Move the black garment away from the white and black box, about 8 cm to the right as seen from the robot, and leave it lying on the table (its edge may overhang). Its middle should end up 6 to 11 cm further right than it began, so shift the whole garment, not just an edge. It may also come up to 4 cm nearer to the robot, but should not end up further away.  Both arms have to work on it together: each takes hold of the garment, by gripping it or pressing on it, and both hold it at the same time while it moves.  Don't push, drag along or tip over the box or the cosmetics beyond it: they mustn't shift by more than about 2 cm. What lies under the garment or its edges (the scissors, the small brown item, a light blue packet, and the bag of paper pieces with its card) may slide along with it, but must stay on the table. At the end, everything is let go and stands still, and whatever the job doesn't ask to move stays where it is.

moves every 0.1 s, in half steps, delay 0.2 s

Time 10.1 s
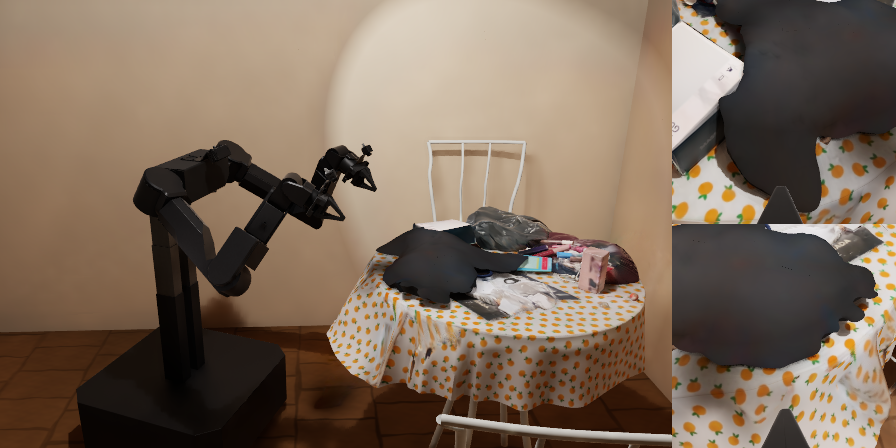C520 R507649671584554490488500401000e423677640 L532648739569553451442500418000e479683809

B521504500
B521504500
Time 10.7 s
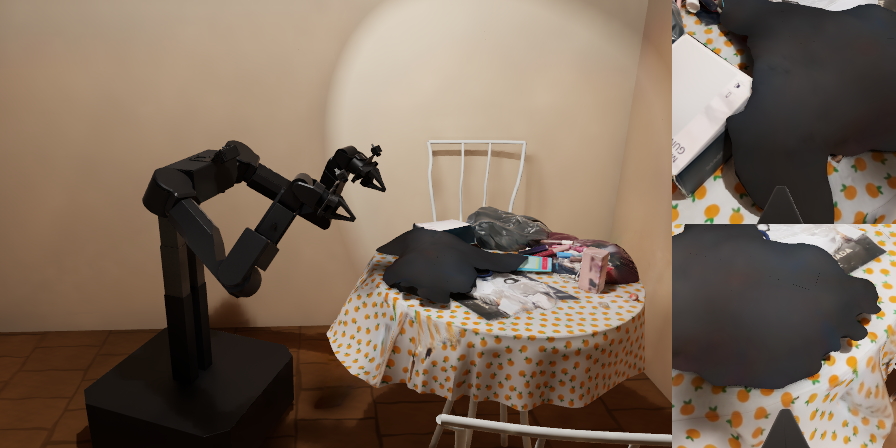C520 R514649669584554490488500401000e431677639 L540648738569553451442500418000e486683808

B520505500
B520505500
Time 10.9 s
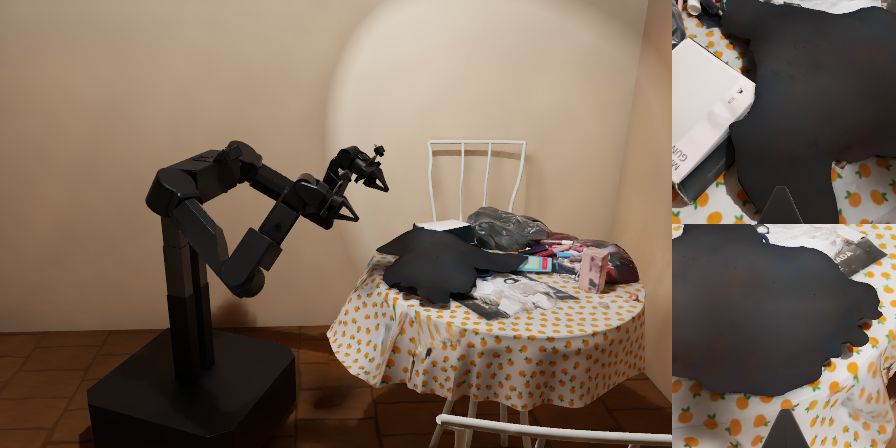C520 R516649669584554490488500401000e433677639 L542648738569553451442500418000e489683808

B516504500
B511503499
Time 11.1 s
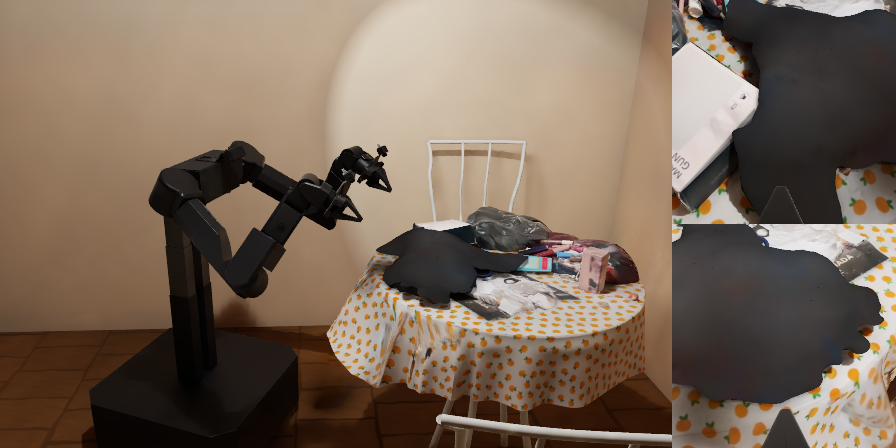C520 R519649669584554490488500401000e436677638 L545648737569553451442500418000e491683807

B506502500
hold
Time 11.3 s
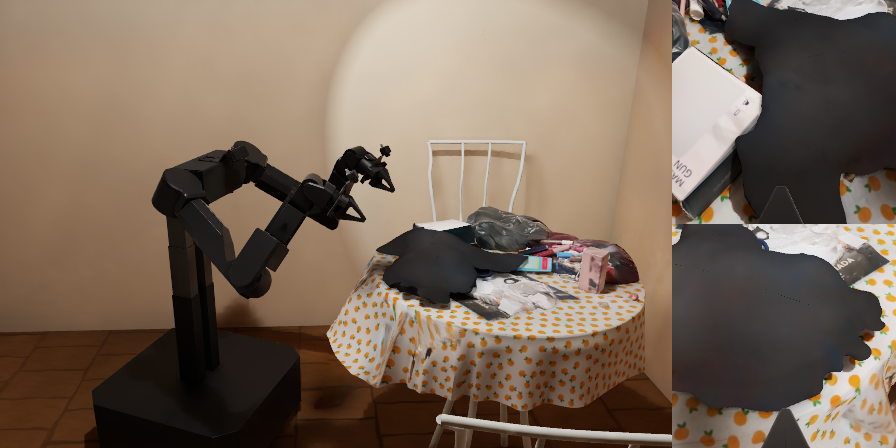C520 R521649668584554490488500401000e438677638 L547648737569553451442500418000e493683807

hold
hold
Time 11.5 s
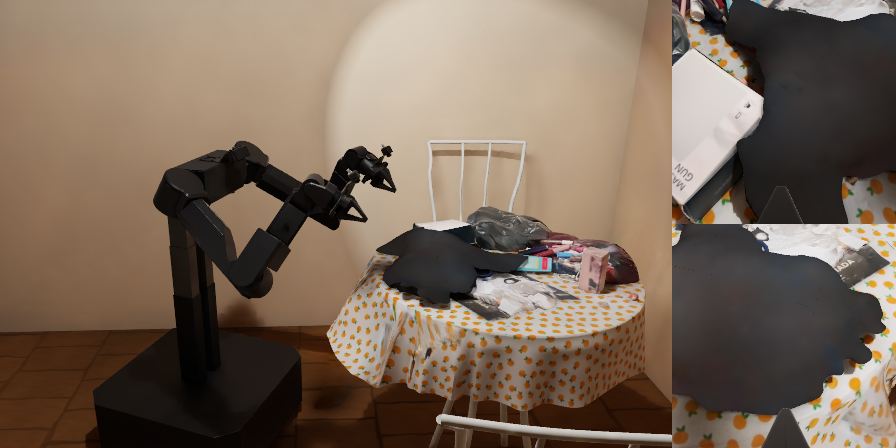C520 R522649668584554490488500401000e439677638 L548648737569553451442500418000e494683807

R529504504499498503500 L517504477501500504500
R557508508500498506500 L534508453500500506500
R569512508502500510500 L539510438501500508500e527460469
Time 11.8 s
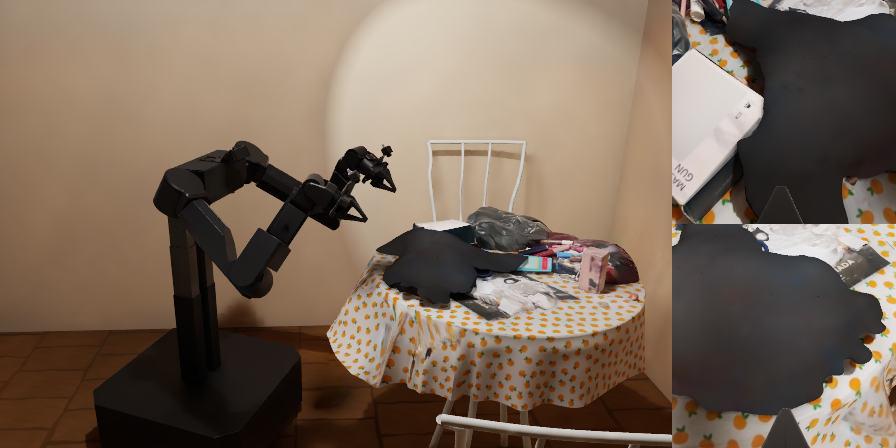C520 R522649668584554490489500401000e439677638 L548649737569554452443500418000e494683806

R571508518502498506500e537452512 L536506431501502508500e528452468
R572514515503500507500e533450509 L540510436503502507500
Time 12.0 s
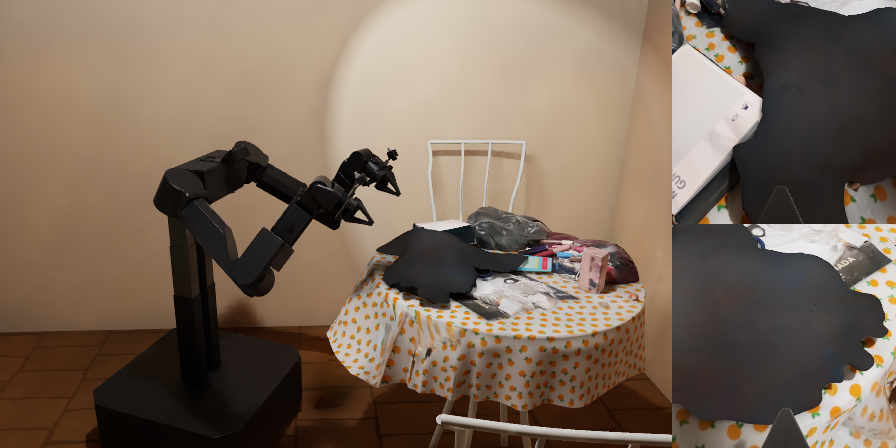C520 R528651668582556490488499401000e441676639 L552651733568556452443498418000e496681804

R565516503497502510500 L541516446501498508500
R567522502501502508500 L535522435502500510500
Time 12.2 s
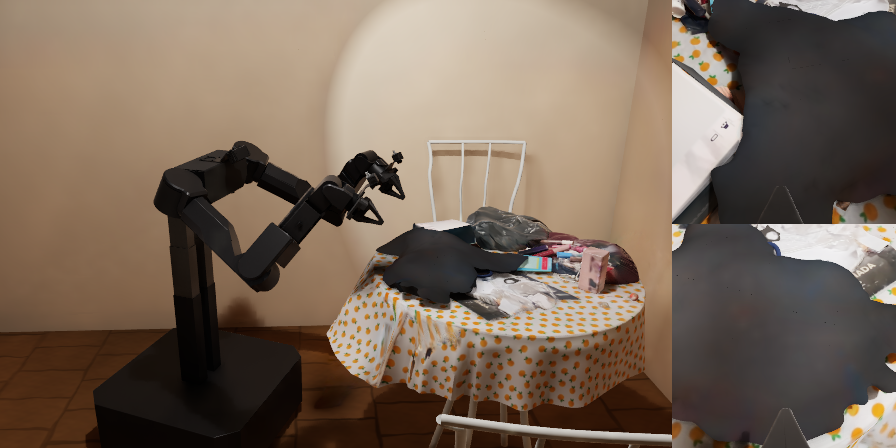C520 R535652671581558492490500400000e444672641 L555651727566558452443498418000e498677801

R570528514501498508500 L537524433500502511500e519462459
R563530515502498510500 L537522439499500509500e519458465
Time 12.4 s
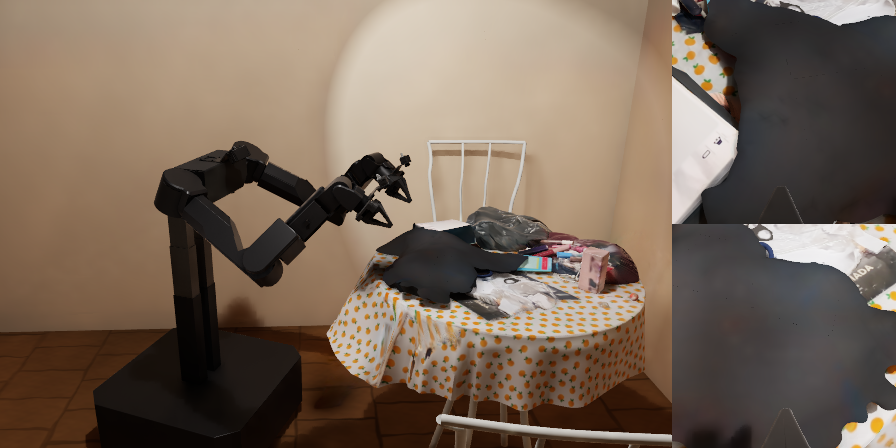C520 R541654670580559491489499401000e447668642 L560654722565560453444496418000e500675798

R559534508501500508500e529470525 L538528454505498507500
R558540506503500507500e526472524 L536538448504500509500
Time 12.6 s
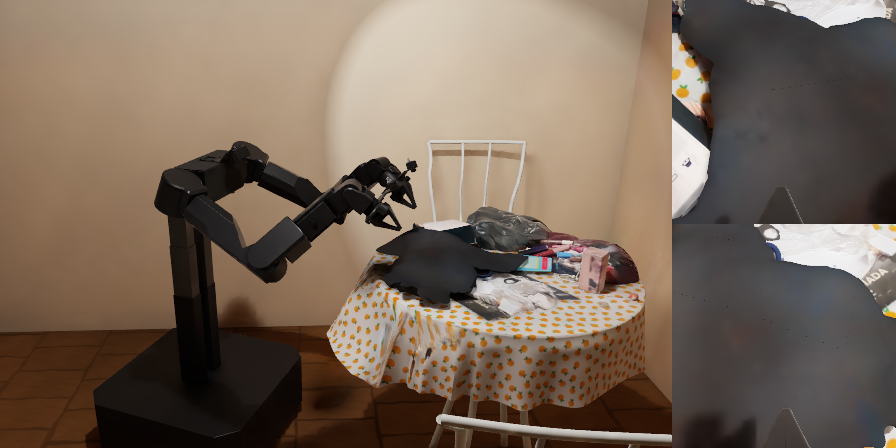C520 R548657671578562492490499400000e450667645 L563656716562562452443494418000e501672794

R552542502499502509500 L530540444502500510500
R547550506502502510500 L528546451502500510500
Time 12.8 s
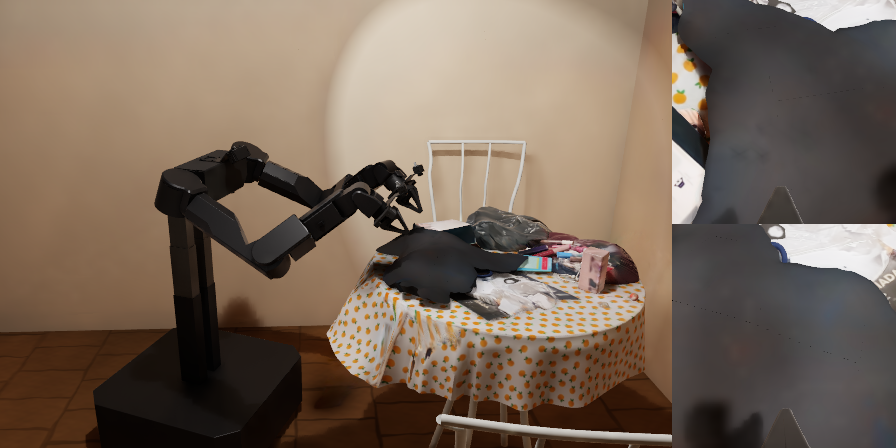C520 R553661672577563493491500400000e453665647 L567659712562563453444494417000e502669791

R541552508501500508500 L525546459501500508500
R534550504501500508500 L521548466501500508500
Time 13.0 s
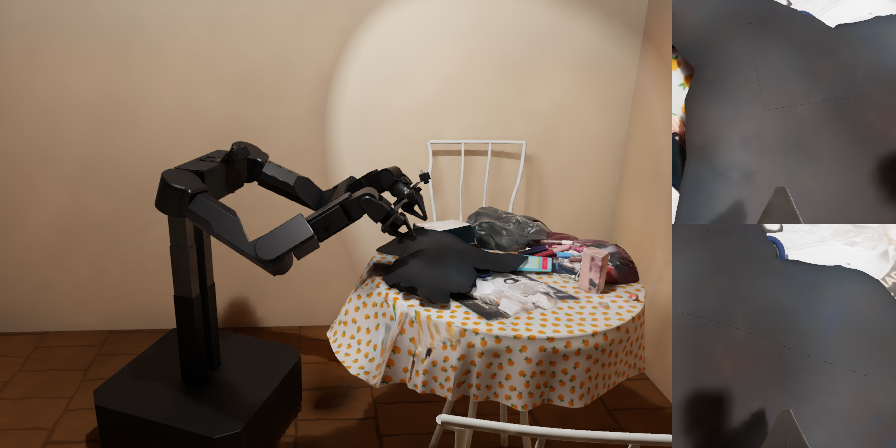C520 R558666672575565492490499400000e455663650 L570664708560565454444492417000e502669787

R522534502502500506500 L511532472500502506500
R516524503501500504500 L507524478
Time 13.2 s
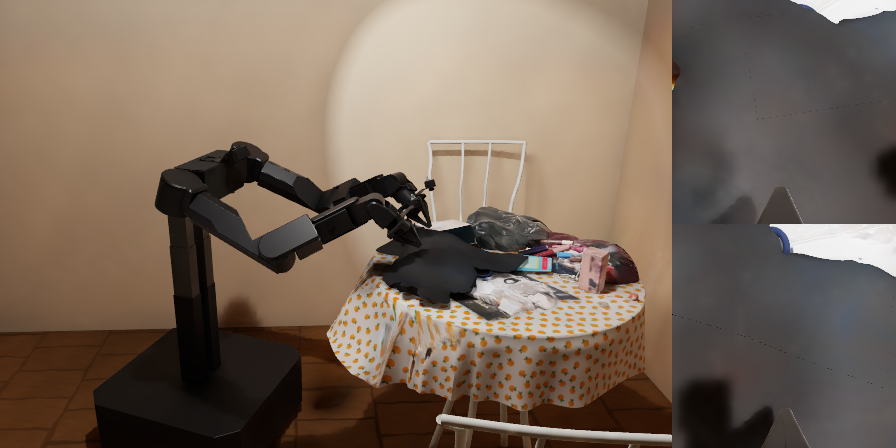C520 R562671672574567492490499400000e457663652 L573669705558567454445491417000e502668784

R513520506 L506518481499502503500
R512520508501498504500 L503520480
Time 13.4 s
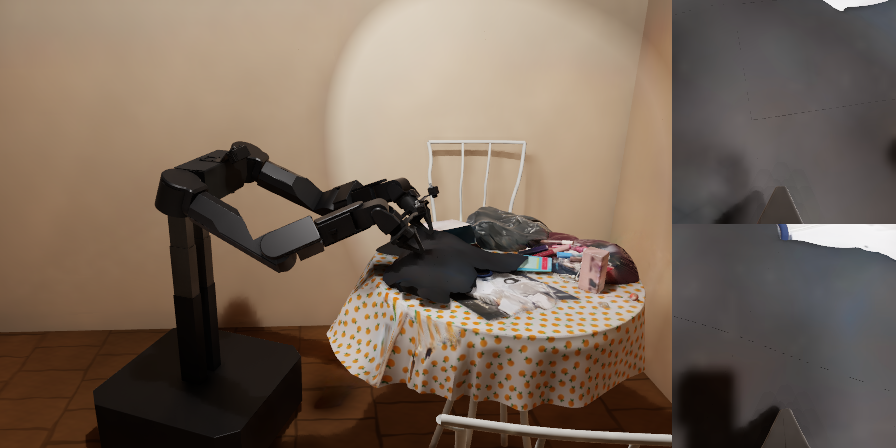C520 R564675671572569492490499401000e457663654 L575673704557568455445491417000e502668782

R511520511 L501518480500500504500
R510516509 L497512482
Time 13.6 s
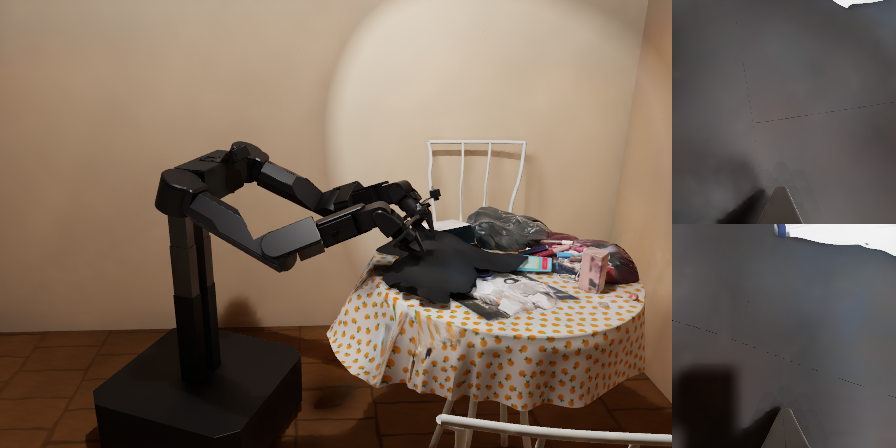C520 R565677671572569492490499400000e458663654 L576675703556569454445490417000e502669782

R505512509 L497510482
R505514509 L497512482
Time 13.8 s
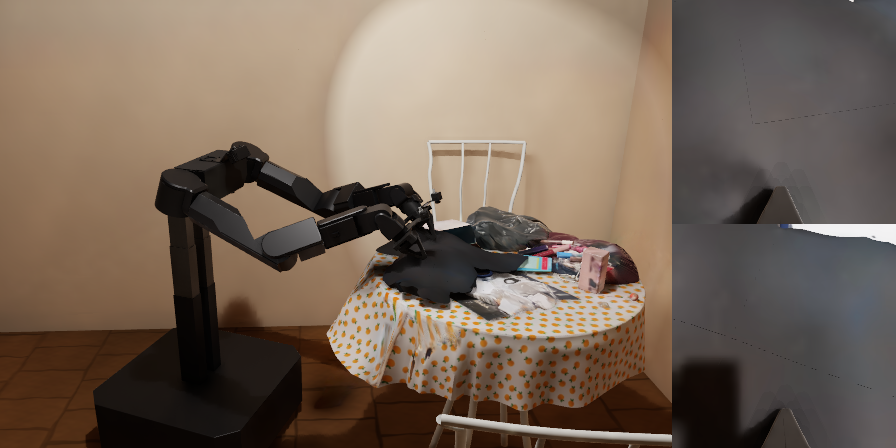C520 R566679671571570493490499400000e458663655 L577677703556570455446490417000e502669781

R505518509501498504500 L496516484500502504500
R504520509 L496522484
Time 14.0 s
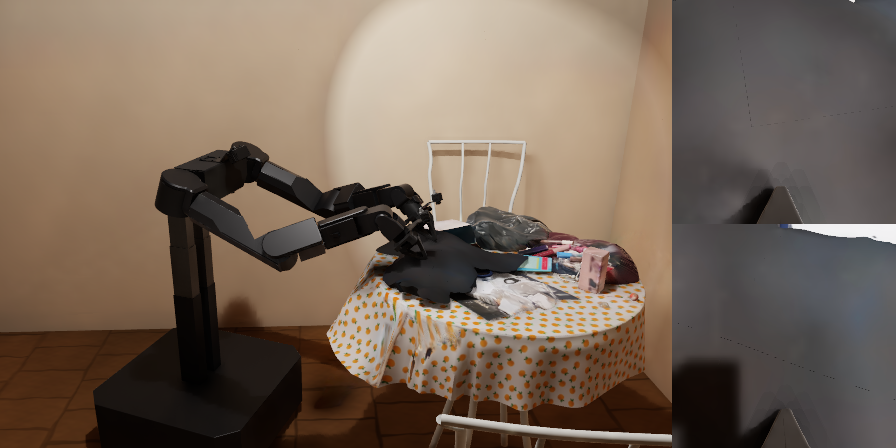C520 R566680671572569493490499400000e458663655 L577677702556569455446490417000e502669781

R504520509 L494518485
R502518510 L492514486
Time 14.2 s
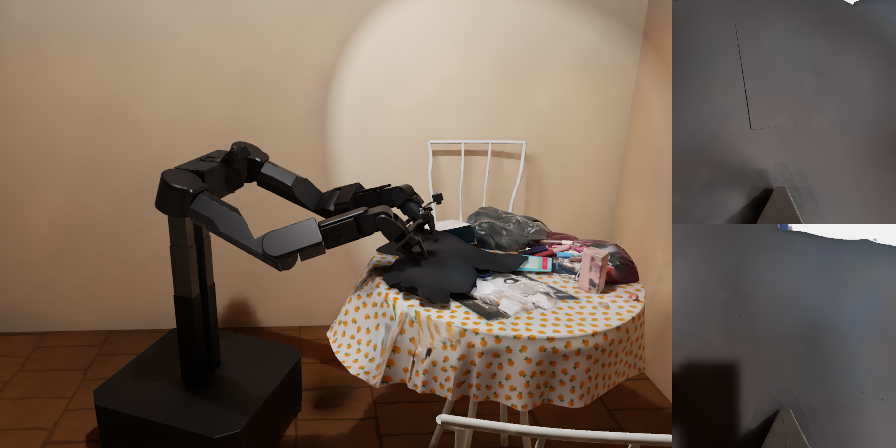C520 R567680671572569493491499400000e458663656 L577677702556569454446489417000e502668780

R500518511 L492512486
R500518511 L492514486
